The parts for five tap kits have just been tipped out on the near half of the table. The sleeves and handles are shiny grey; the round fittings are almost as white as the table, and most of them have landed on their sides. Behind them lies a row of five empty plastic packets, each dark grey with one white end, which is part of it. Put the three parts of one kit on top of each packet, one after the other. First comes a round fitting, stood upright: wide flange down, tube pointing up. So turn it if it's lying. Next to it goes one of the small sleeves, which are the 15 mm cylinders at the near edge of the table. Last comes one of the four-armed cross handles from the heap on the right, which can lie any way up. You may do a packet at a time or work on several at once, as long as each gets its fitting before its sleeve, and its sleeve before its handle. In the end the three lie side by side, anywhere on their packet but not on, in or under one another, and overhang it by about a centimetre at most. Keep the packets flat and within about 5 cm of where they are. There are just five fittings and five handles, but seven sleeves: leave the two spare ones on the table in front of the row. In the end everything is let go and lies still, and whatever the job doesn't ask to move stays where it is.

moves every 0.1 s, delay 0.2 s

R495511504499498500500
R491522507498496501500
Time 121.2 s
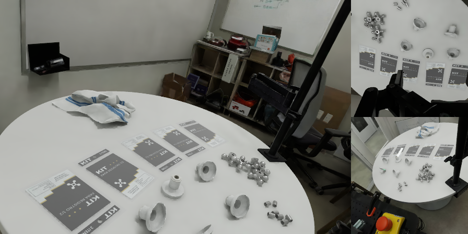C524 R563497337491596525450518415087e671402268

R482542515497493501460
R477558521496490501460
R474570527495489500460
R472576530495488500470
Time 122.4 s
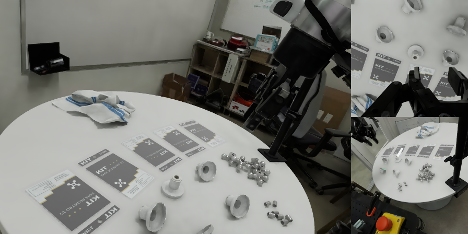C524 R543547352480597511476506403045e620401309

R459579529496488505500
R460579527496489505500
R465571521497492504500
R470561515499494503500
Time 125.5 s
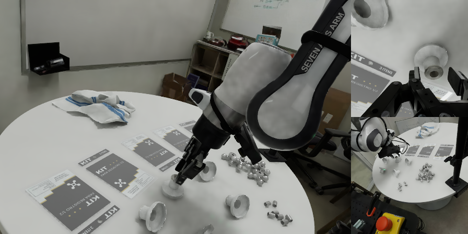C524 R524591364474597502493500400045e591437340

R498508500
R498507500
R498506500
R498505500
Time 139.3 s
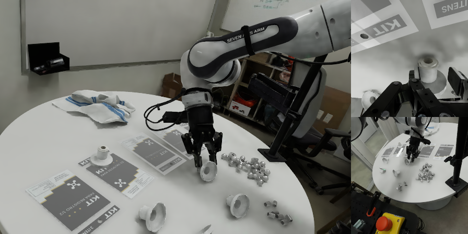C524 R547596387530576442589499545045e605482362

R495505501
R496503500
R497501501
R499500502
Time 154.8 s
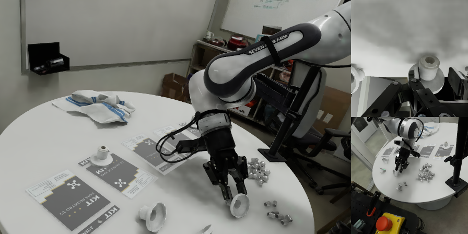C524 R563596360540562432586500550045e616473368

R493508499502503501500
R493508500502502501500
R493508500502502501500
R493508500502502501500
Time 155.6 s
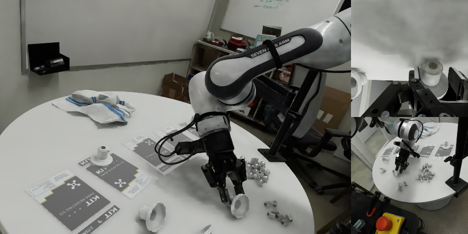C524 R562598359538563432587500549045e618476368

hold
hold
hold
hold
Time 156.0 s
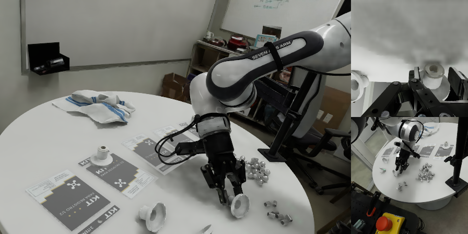C524 R561598359537563432588500548045e619477369

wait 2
R501500501500499499460
R501500501500499499460
R501500501500499499460
R501500501500499499467
R502500502500499499474
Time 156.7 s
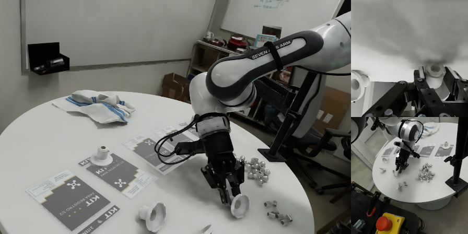C524 R561598359537563432588500548026e619477369

R502500502500499499474
R502500502500499499474
R502500502
R502500502
R502500502
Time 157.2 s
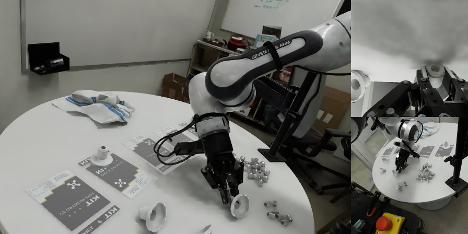C524 R561598359538563432588500548026e619477368

R502500502
R502486501
R502473501
R497455508506501499490
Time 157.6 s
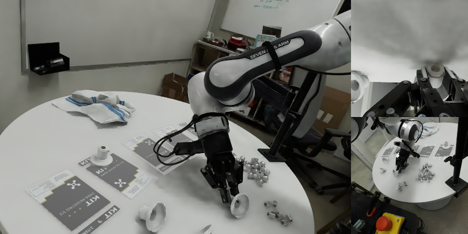C524 R561598360538563433587499549026e618476368

R492439513512502497490
R484439523523504495490
R480446531531505493490
R478462538539506492490
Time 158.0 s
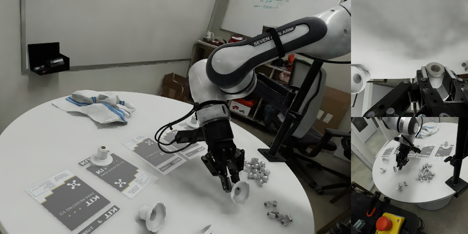C524 R559587366539569439588491547026e617468367

R476475541542507492490
R475486542544508493490
R476492544544509495490
R476496546544509497490
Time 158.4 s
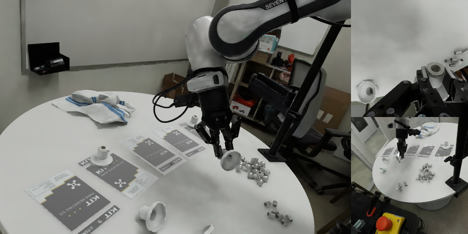C524 R550577381543584468589468533026e613454363

R476497547544510498490
R475498547544510500490
R474499547543510502490
R471501548543509504490
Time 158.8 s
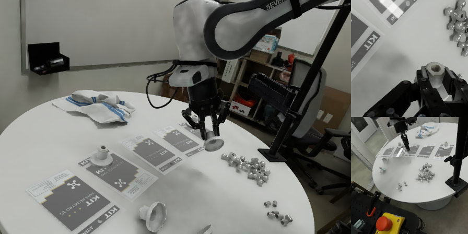C524 R542575396545589505589455507026e604448356

R470503548543509506490e463508477
R469506548542508508490e462516477
R469508547542508509490
R468513547541507511490
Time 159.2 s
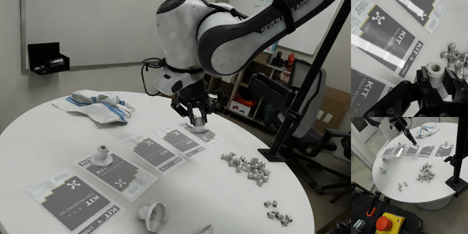C524 R534572413544580541590461479026e594448349

R467521547541506512490
R469534546538504513490
R472544544536503512490
R480556532526503509490
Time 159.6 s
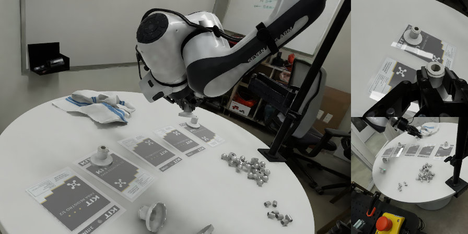C524 R525570428540559570591483462026e583457342

R488564520518503507490
R495561510509502505490
R501555505505502503490
R504545502502502502490
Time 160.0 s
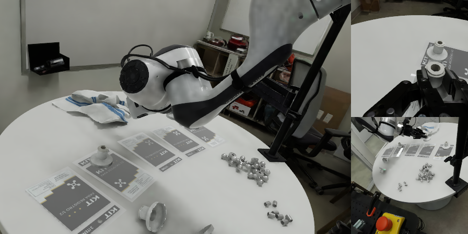C524 R518581435536544582592499460026e578475339

R506537501501503502490
R507530499
R508525498
R509523496
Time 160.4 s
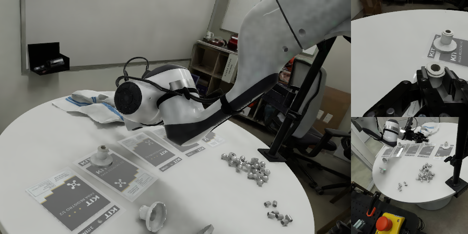C524 R517587437536543583592502460026e577486337

R510521495
R511521495
R512522494
R510520495
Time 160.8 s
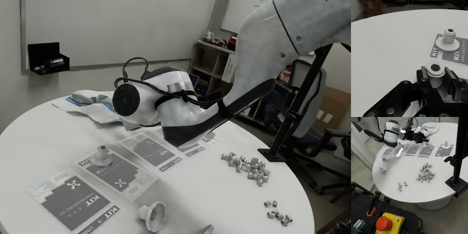C524 R517588437536542583591502459026e578489337

R508515496
R504508498
R501502500
R499498501
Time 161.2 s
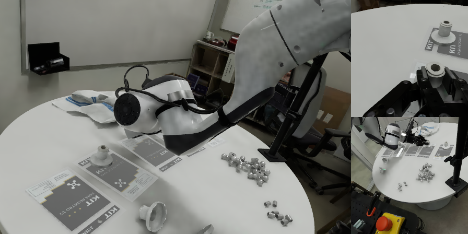C524 R519593436537543582591501458026e578491337

R499497501
hold
hold
hold
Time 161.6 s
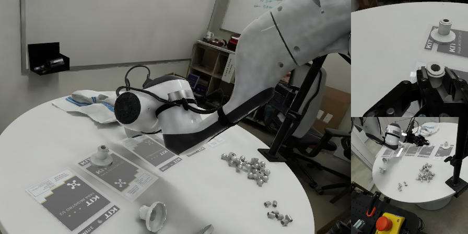C524 R519593437537544582591502458026e578491337

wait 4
R501499499500499500514
R501499499500499500513
R501499498500499500513
R500499499500500500507
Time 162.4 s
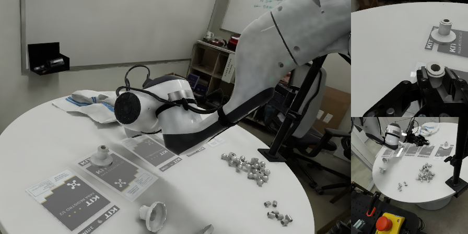C524 R519593436537544582591502458032e578491337

hold
hold
hold
hold
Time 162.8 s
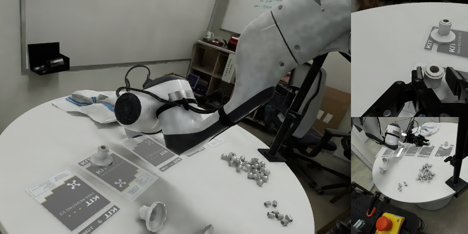C524 R519593436537543582591502458039e578490337

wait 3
R500487499499500500500
R500473498
R497465480488497494500
R495462461478495488500
R493473440466492482500
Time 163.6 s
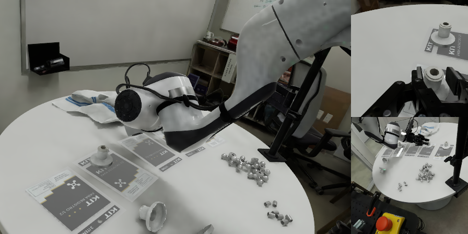C524 R518588436537544582591501459039e578485338

R493483428459490479500
R494492422455487479507
R496499422454485479507
R496503424453482481505
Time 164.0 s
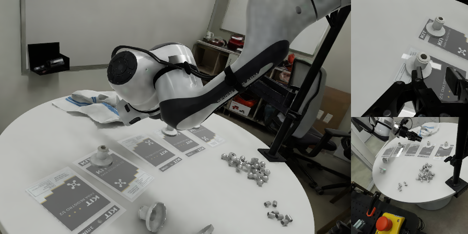C524 R514582418540562568592473471040e578470339

R495504426453481483500
R493504427452480486500
R492504428452479488500
R490503428451478491500
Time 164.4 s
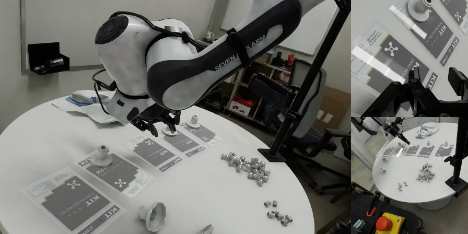C524 R512583393544579543586450505045e579464340

R489504429450477494500e502510505
R487506429450477497500e501517505
R486508430450477499500
R484509430450477502500
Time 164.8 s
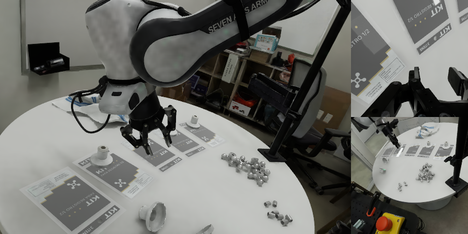C524 R510582370546587514575453547045e580463341

R482511430449478505500
R486518444456483506500
R491524457464487506500
R493522477475493505500
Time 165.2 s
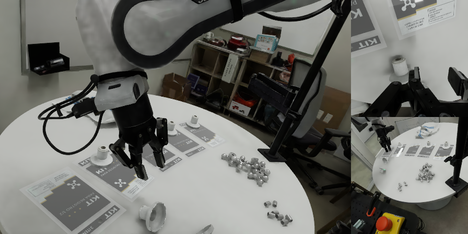C524 R508583346548587487559479578045e580467341

R494516491483498504500
R493509501489500504500
R493504505491501503500
R493502506493502503500
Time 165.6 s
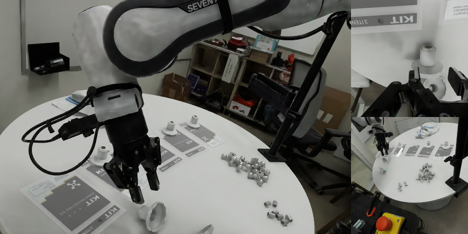C524 R508588339548584477553493584045e580473342

R494502506493502503500
R494503507495502502500
R495502508496502502500
R495501507
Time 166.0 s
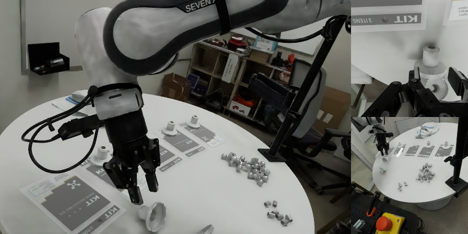C524 R508588339547584473554497584045e580475342

R496499504
R497498502
R499498500
hold
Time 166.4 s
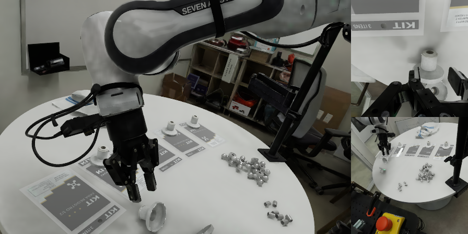C524 R507588341545584469555501583045e580477342

hold
hold
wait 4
R501500502
R501500502
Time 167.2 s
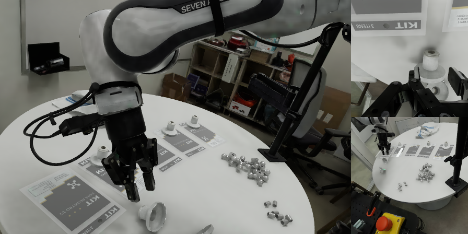C524 R506588340546584469555501584045e580477342

R505508500
R507514498
R507515497
R506518496
R504519496
R502519496
R501518497502501503500
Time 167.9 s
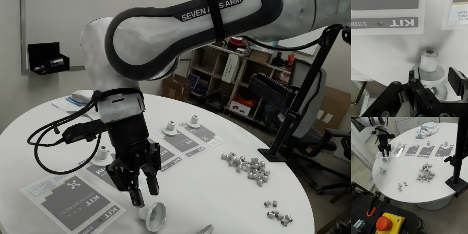C524 R509591340548582470554499584045e580478342

R499515498502501503500
R499514498502501503500
R499514499502501503500
R499514499502501503500
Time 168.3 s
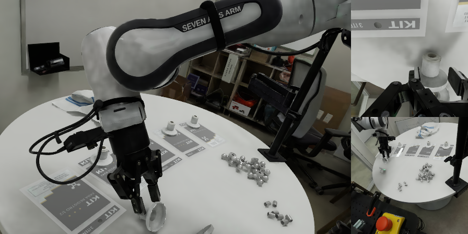C524 R511594338548582470554499584045e581479343

R499513499502501503500
R499512499502501503500
R498511500502501503500e506507506
R498511501502501502500e506507506
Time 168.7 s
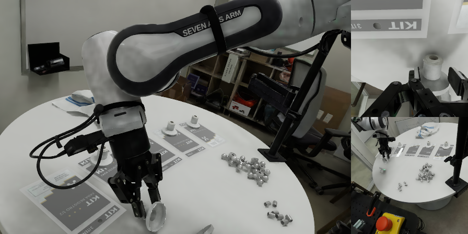C524 R511596338548582470554500584045e581479343

R497510500501502503500
R496508498501502503500
R495506498501502503500
R495505499501502503500
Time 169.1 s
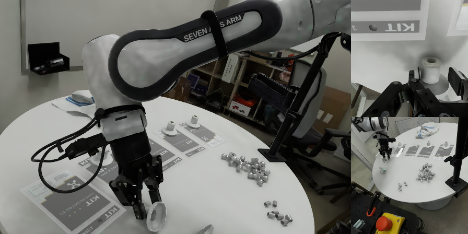C524 R512597338548583471553499585045e581480343

R495505498501502503500
R496505498500502503500
R498504498
R499503499
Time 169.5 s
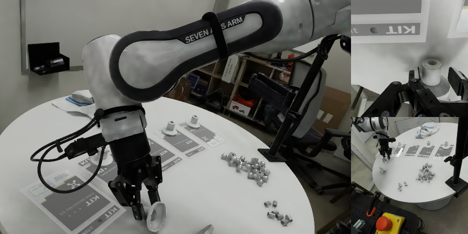C524 R511598338547584471554499584045e582480344

hold
hold
hold
hold
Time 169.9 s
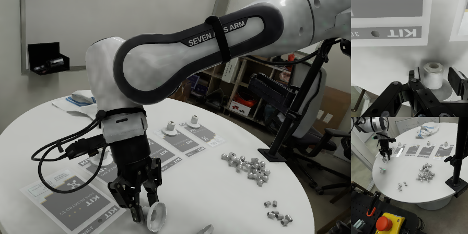C524 R511599338545584470555500584045e583481345

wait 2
R500499501501500499460
R500499501501500499460
R500499501501500499460
R500499501501500499467
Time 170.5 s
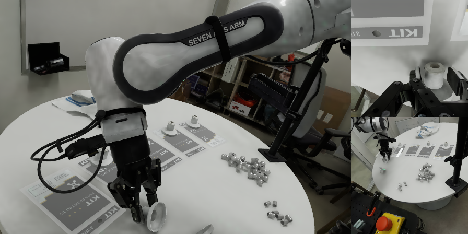C524 R511599338545584470555500584033e583481345

R500499501500499499474
R500499502500499500474
R501499502500499500474
R501499503
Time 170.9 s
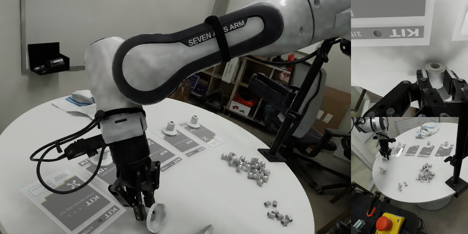C524 R511599337545584470555500584026e582481345

R501499503
R501499503
R501499502
R501486502
R501472501
R495453503507501502490
R490438501513503504490
R482441502523506507490
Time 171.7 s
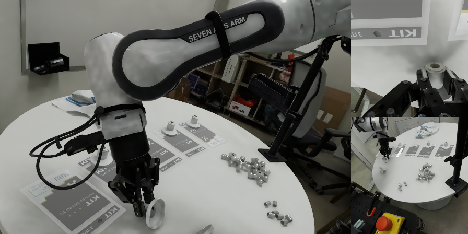C524 R509595339544585472555499584026e583477345

R476451503531508511490
R474467503535509514490
R474480502537510516490
R474489504537511518490
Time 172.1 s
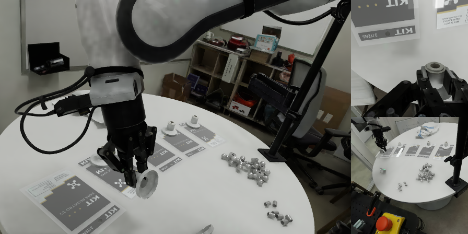C524 R499579342534594493561483577026e583463343

R473493506537511520490
R471494507535511521490
R470493507534511523490
R468494506533511524490e480482459
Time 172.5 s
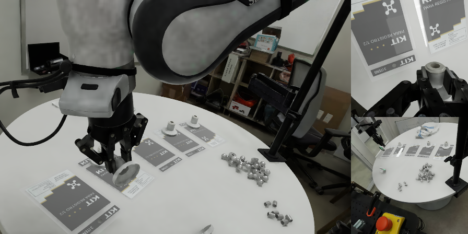C524 R489577344517595527573469561026e580454336

R467495505532510525490e478490456
R466496504531509527490
R465497504530508528490
R462500504529507530490
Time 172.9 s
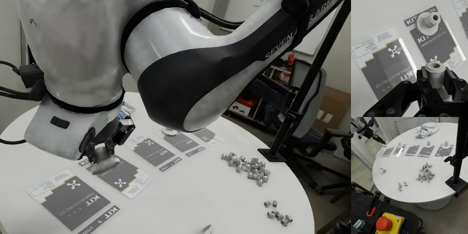C524 R479575348501581558585469543026e574451324

R461504505529506530490
R461515506528506530490
R462526504527505529490
R471542502519504523490
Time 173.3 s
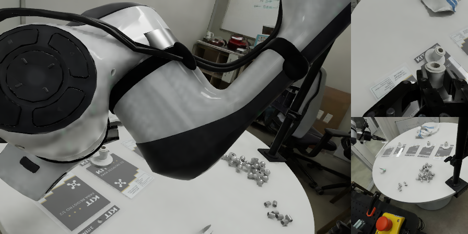C524 R468571350483557580594484531026e568457312

R479554500513503517490
R488554501506502510490
R493549502503502506490
R496539502501502504490
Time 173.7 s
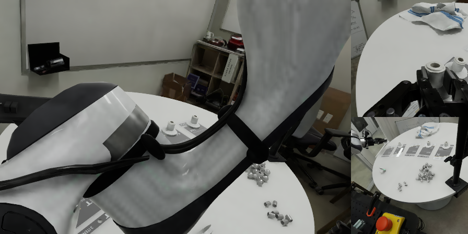C524 R461581350475539589596497528026e563471304

R498531501500502504490
R499523499500501503490
R501518498
R502515497
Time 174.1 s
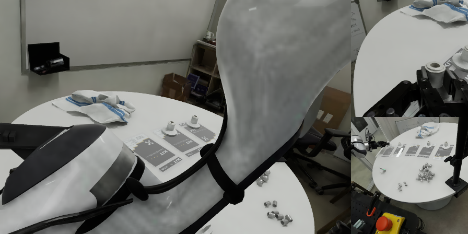C524 R459588351475537590596499527026e563482302

R503514497
R504514497
R505514497
R505513497
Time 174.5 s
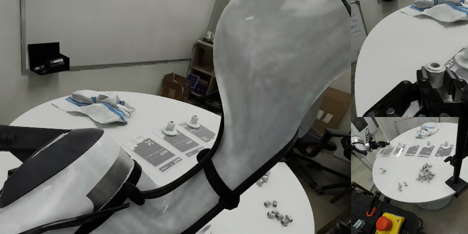C524 R459588352475537590596499527026e563484302

R503509498
R501504499
hold
R499498500
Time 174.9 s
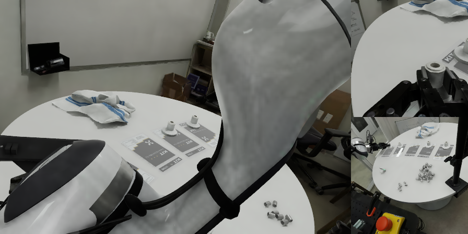C524 R460592351475537590596500527026e563486302

hold
hold
R502500499
R502500499
